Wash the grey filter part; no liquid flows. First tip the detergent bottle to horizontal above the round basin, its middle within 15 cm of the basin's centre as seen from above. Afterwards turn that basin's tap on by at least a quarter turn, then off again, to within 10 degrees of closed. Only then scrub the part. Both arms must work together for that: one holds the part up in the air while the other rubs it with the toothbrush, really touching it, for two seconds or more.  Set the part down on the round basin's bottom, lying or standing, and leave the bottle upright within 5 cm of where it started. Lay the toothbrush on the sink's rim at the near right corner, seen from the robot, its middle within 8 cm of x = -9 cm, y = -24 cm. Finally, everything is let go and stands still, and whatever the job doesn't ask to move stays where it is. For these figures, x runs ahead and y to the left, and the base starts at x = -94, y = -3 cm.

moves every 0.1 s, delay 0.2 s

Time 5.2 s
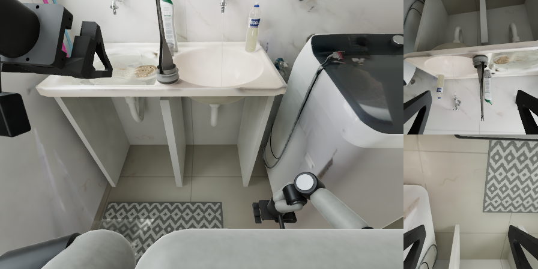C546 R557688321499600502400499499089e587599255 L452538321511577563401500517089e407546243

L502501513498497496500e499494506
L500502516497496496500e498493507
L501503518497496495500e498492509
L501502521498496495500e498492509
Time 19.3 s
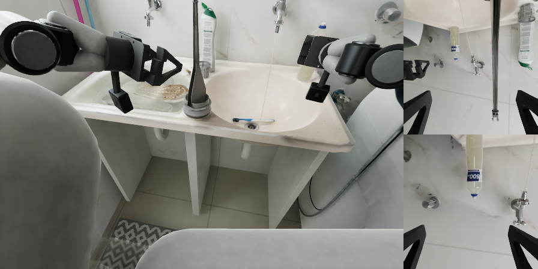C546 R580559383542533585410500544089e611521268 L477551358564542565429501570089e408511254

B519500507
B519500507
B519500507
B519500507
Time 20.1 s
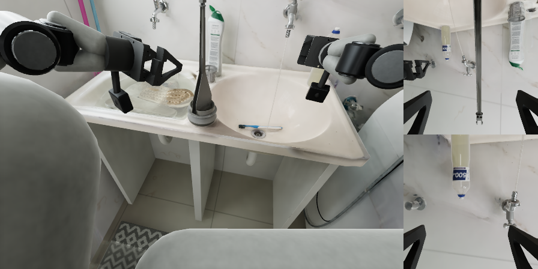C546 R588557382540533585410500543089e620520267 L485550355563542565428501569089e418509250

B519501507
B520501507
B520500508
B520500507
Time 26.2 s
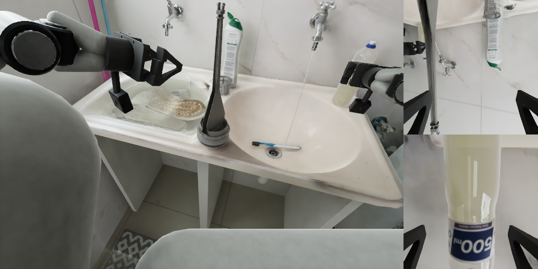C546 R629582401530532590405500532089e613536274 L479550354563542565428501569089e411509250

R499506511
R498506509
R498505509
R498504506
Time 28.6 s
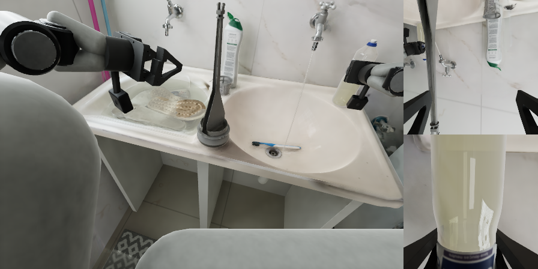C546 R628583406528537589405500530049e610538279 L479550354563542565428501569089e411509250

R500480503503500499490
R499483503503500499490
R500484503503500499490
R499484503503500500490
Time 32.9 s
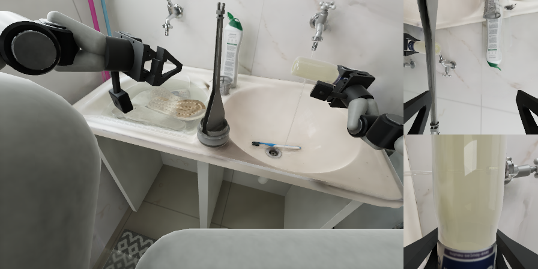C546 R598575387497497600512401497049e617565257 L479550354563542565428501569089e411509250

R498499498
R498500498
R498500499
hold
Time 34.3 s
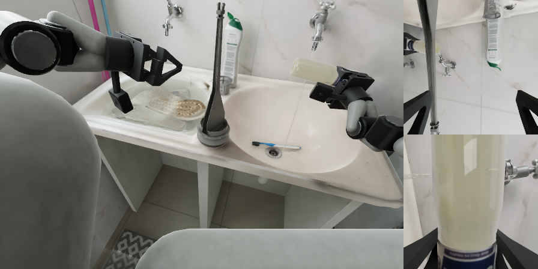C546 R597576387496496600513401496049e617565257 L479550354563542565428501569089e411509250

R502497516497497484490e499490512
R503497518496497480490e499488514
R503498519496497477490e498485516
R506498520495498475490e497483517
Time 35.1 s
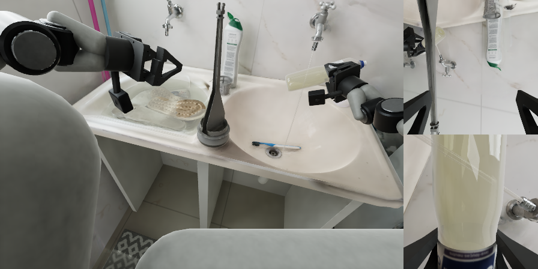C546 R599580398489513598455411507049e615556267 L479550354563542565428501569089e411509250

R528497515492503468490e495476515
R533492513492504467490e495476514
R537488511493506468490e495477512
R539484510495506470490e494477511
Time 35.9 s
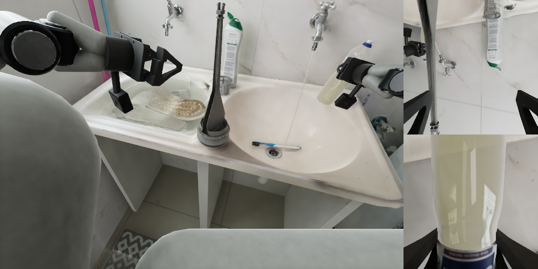C546 R621582406517537591405482525049e612540277 L479550354563542565428501569089e411509250

R517486501500504491490e498492502
R509491501501503496490e499495501
R506494501501503498490
R507494501501503499490
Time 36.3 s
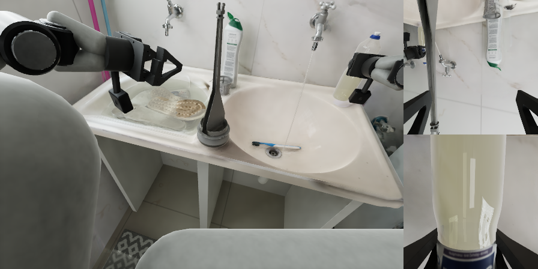C546 R627578406526536590404499528049e611536278 L479550354563542565428501569089e411509250

R507493501502503499490
R507492501502503499490
R506492501502503499490
R504493501
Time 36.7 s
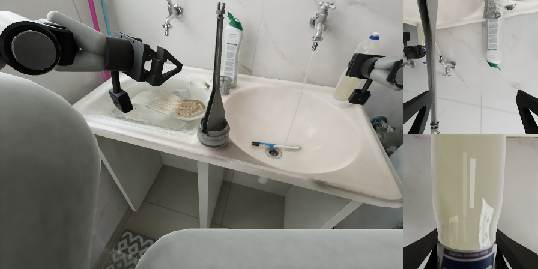C546 R627578406526536590404499529049e611536278 L479550354563542565428501569089e411509250

R503495501
R502497500
R502498500
hold
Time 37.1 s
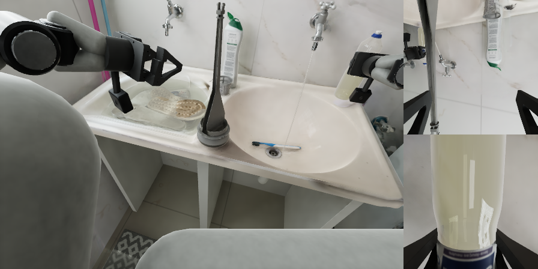C546 R628577407528534590405499530049e611536278 L479550354563542565428501569089e411509250

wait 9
R500500500
R500502500
R500506500
R500509500
R500510500
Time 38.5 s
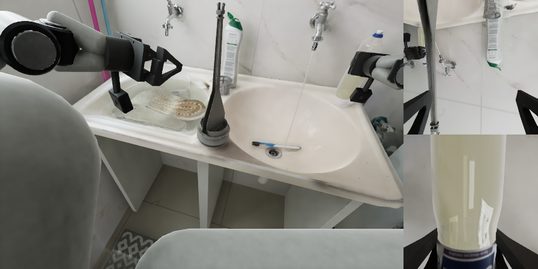C546 R629577407529534590405499531049e610536278 L479550354563542565428501569089e411509250

R499508500
R499506500
R499506500
R500506500
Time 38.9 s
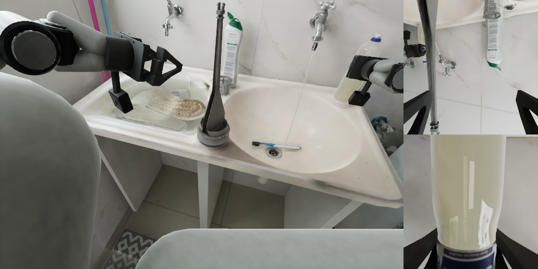C546 R629580407530534589405499532049e610538279 L479550354563542565428501569089e411509250

R499506500
R498505500
R498506500
R498506500
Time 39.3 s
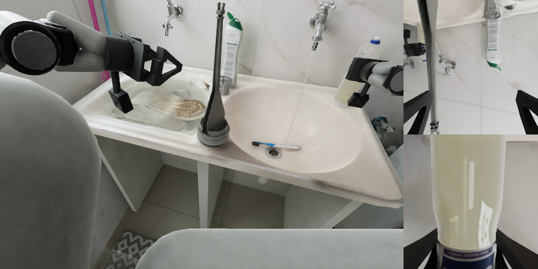C546 R630582407530534589405500532049e610539280 L479550354563542565428501569089e411509250

R498505500
R497504500
R497504500
R498506500
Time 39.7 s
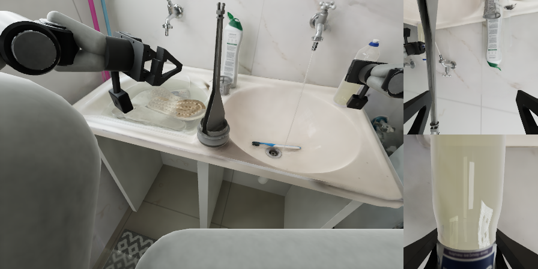C546 R630583407531534589405500533049e609540280 L479550354563542565428501569089e411509250

R498507500
R498505500
R497504500
R497506500
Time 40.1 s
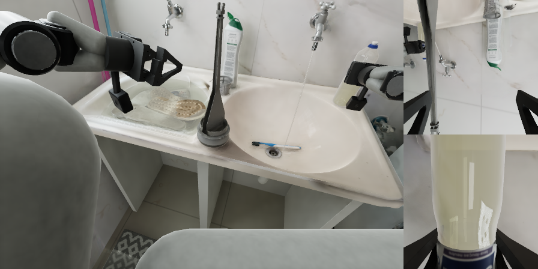C546 R630585407531534589405500533049e609541280 L479550354563542565428501569089e411509250

R497506500
R497506499
R497506498
R496506499498498500540
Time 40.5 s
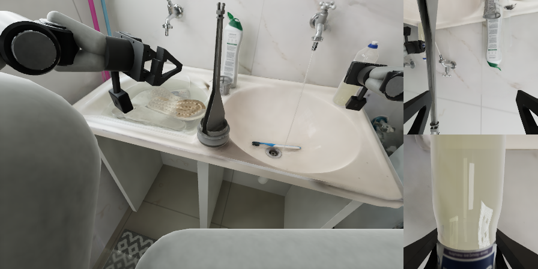C546 R631585407531533589406500533049e609541281 L479550354563542565428501569089e411509250

R496506498498498500540
R497507498498498500536
R497507498498499500516
R498506498
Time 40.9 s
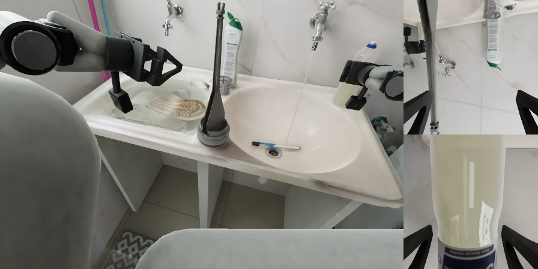C546 R630584408530533590405500532081e609541281 L479550354563542565428501569089e411509250

R499503499
R499502499
R499502499
hold
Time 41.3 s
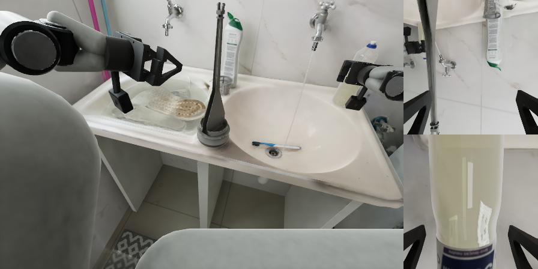C546 R630585408530533590405500531089e609541281 L479550354563542565428501569089e411509250

hold
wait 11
R503483502501502501500e501492499
R507442504501507502500e504475495
R507391501502512503500e507453488
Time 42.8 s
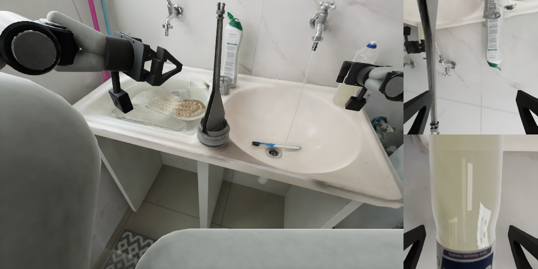C546 R630585407529534589405500531089e609539280 L479550354563542565428501569089e411509250

R503344494506513501500e508437480
R503390492506508499500e505458485
R496410481502506497500e503463482
R490431468495507497500e502465479
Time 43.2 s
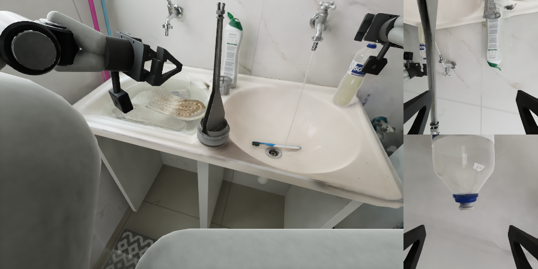C546 R632535407540530586410494544090e614522276 L482548355564542565428501570089e414507251

R484428473499503497500e501469481
R496444487505502498500e500482489
R505486495
R503512499
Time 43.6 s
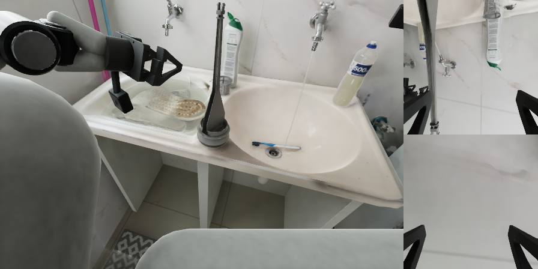C546 R628516398546532583413499549090e614512270 L482548355564542565428501570089e414507251

R501506500
hold
hold
hold
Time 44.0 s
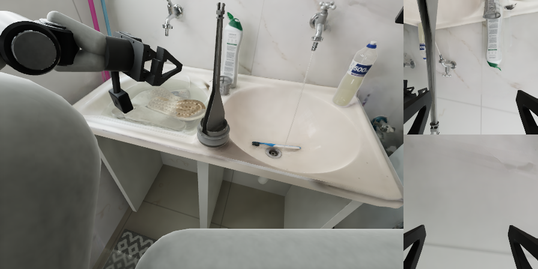C546 R629517397547533582413500550090e614511269 L482548355564542565428501570089e414507251

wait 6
R498500503e499499503
R493502510501503502500e495500510
R485506518502507504500e489501520
R471507526504509505500e481501528
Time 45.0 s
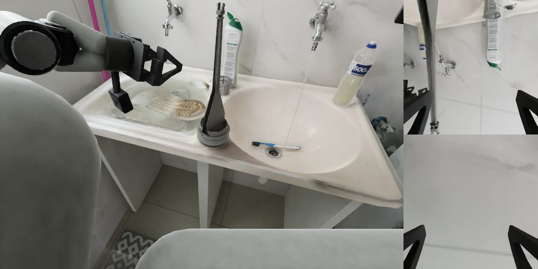C546 R629517398548534581414499551090e613511271 L482548355564542565428501570089e414507251

R459504529504511504500e474499534
R450502528504512503500e466496537
R442498524504512501500e461492535
R440493517504512500500e457489531
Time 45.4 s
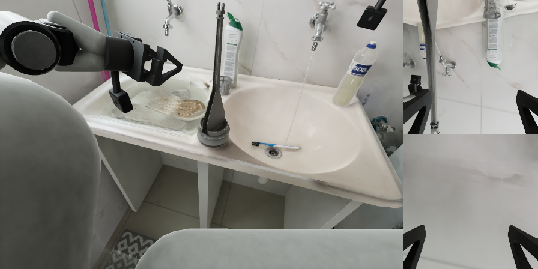C546 R620523407559535573424493565090e606512282 L482548355564542565428501570089e414507251

R442488511504511498500e457488526
R449484505504510497500e460488520
R459485501504508498500e468489513
R474488500503504498500e480492507
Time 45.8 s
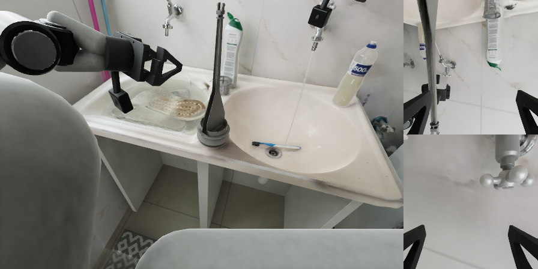C546 R599524413572532561438492578090e590509293 L482548355564542565428501570089e414507251

R489492500e492495502
R502495499
R504496499
R503496499
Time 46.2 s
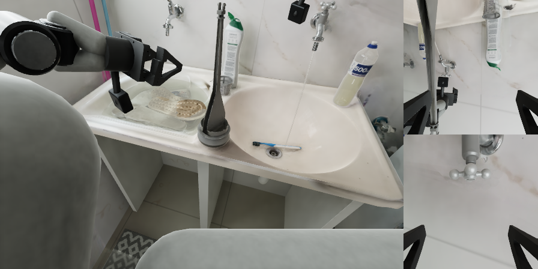C546 R586523412575529559441491580090e580509296 L479550354563542565428501569089e411509250

R503496499
R503496500
R503496500
R501497500
R500497500
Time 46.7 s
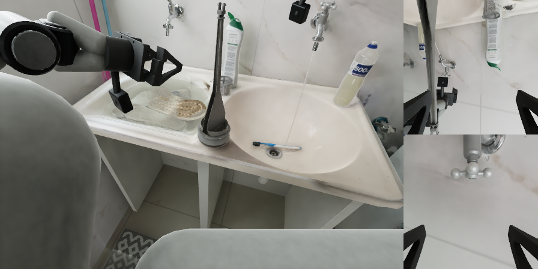C546 R586523412576529559441491580090e580509296 L479550354563542565428501569089e411509250

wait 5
R500500501
R500501501
R501504502
R502507504
R504509505
R504511506
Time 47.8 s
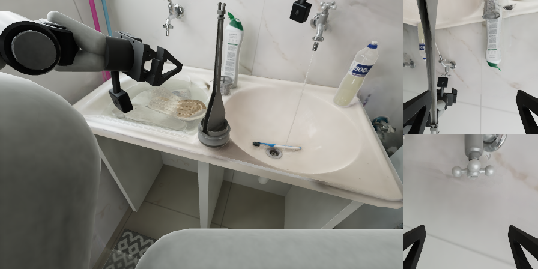C546 R587522412576528558442490581090e580509296 L479550354563542565428501569089e411509250

R502513507500499501495
R502512507500500501495
R502512507500500501495
R501511507
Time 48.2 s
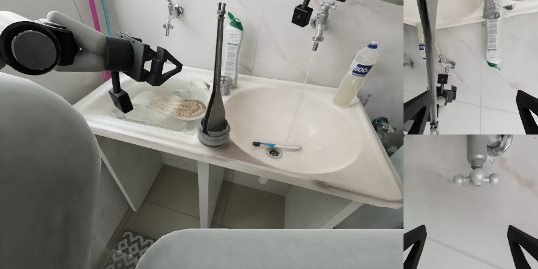C546 R590526414577528557443491581086e579511297 L479550354563542565428501569089e411509250

R501512507
R502511507
R500508505
R500507504
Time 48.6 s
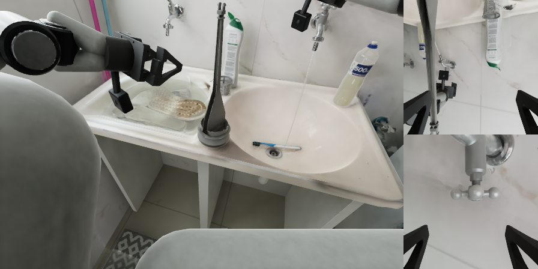C546 R591529416577528557443490582083e578513298 L479550354563542565428501569089e411509250

R500507505
R501508505
R501509505500499501495
R500507505500499501495
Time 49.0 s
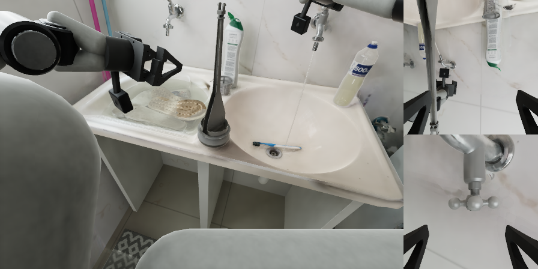C546 R592531417577528557443490582083e578514299 L479550354563542565428501569089e411509250

R500507505
R499507504
R499507504
R500506504
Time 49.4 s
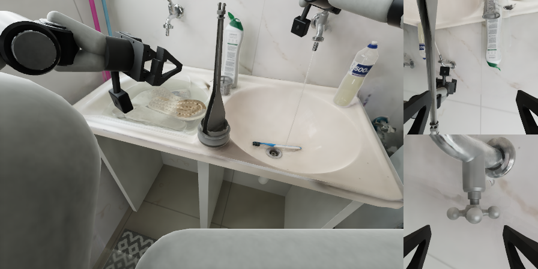C546 R593533418577528557443490582078e577515300 L479550354563542565428501569089e411509250

R501506504
R500506504
R499506504
R499507503500499500495
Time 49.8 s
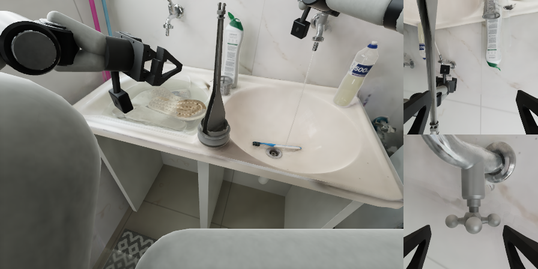C546 R594535419577528557443490582078e576516300 L479550354563542565428501569089e411509250

R500507503500499500495
R500507504
R500506504
R499506503
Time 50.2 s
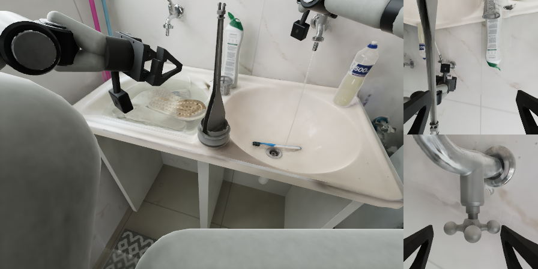C546 R594536420577527557443490581073e576517301 L479550354563542565428501569089e411509250

R498505503
R498504502499499501495
R498503502499499501495
R498502502500499501493
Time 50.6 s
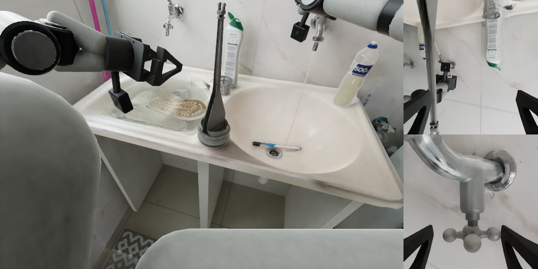C546 R595538420577527557443490582072e575518301 L479550354563542565428501569089e411509250

R498503502500499501493
R498503502500499500493
R499503501499500500493
R500501500500500500493
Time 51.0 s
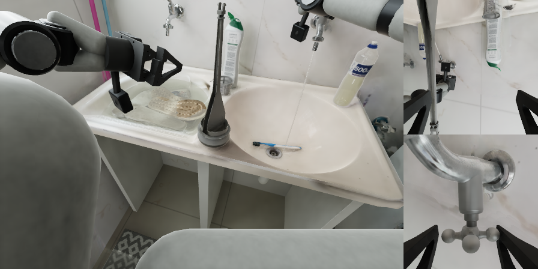C546 R595538421577528558443490581061e575518302 L479550354563542565428501569089e411509250

R500499500500500500493
R500500499500500500493
R500500499500500500493
R501499500500500500495
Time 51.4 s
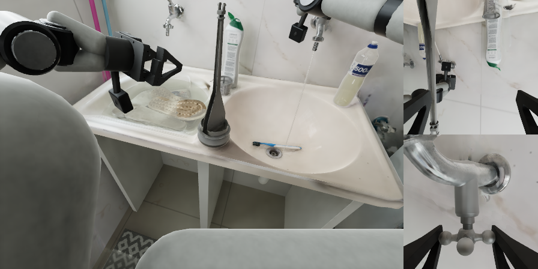C546 R594538421576528558442490581052e575518302 L479550354563542565428501569089e411509250

R500499500500500500495
R500500500500500500506
R500499500
hold
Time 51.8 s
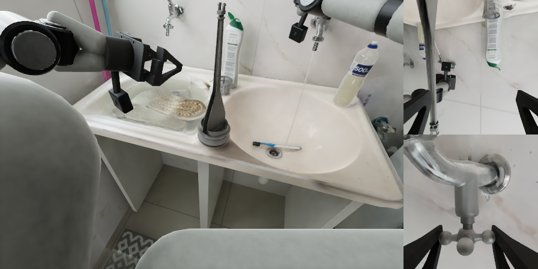C546 R597536422576528558442490581052e577517303 L482548355564542565428501570089e414507251

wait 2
R500499500500498500500
R500499500499497500500
R500499501499493499500
R500499501499489498500
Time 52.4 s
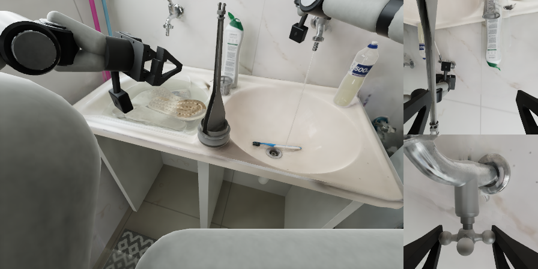C546 R597536422576528559441490580052e579516302 L482548355564542565428501570089e414507251

R499498502499485498500
R499498502498483498500
R499498502498482498500
R499498502498482498500
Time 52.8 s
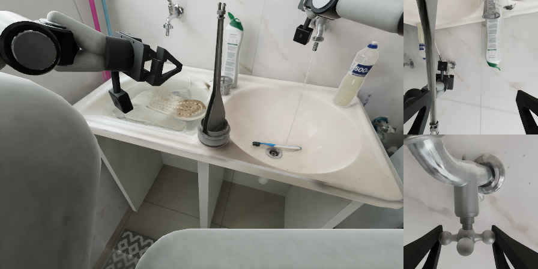C546 R596536423566527570429492570052e585515299 L482548355564542565428501570089e414507251

R500498502499483497500
R500498502499483497500
R499498502499483497500
R500498501499483497500
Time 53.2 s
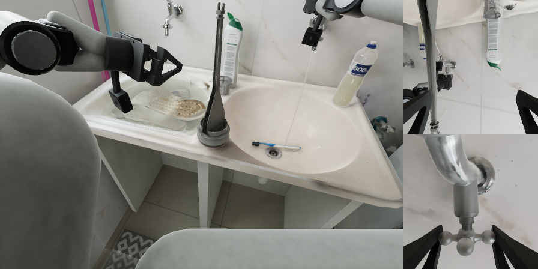C546 R595536424547527584413496550052e591513294 L482548355564542565428501570089e414507251

R500498501499483497500
R500498501498483498500
R499499501498485498500
R500499501499487498500
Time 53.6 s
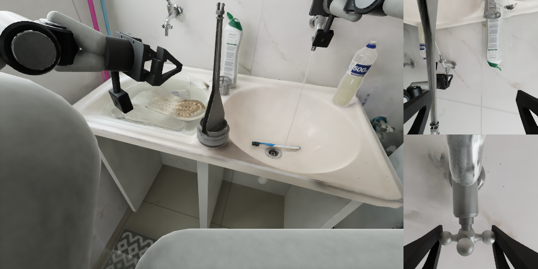C546 R594536424525527593403500526052e594512291 L482548355564542565428501570089e414507251

R500499500499491498500
R501499500499495499500
R502498500500498499519
R502499500500500499519
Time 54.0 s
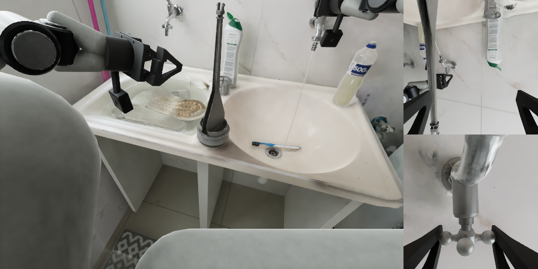C546 R593536424510527596401502510052e595513291 L482548355564542565428501570089e414507251

R501498500500500500512
R500497500
R501497501
R501498500
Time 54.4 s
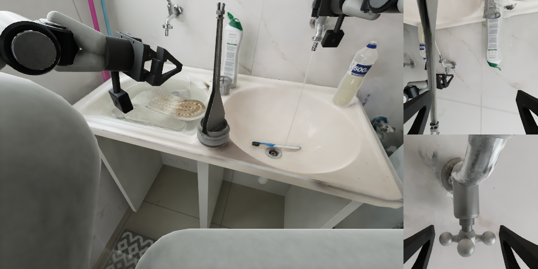C546 R593537424510528596400503509070e595513291 L482548355564542565428501570089e414507251

R500498500
R498498500500501501500
R498498500500503501500
R499498500501508501500
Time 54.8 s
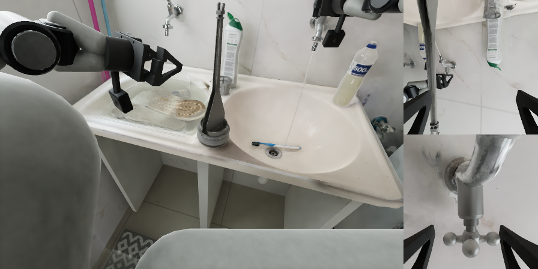C546 R594537424510528596401503510070e595513291 L482548355564542565428501570089e414507251

R500497500501512501500
R501498499501515502500
R502497499502518502500
R497496500502517502500
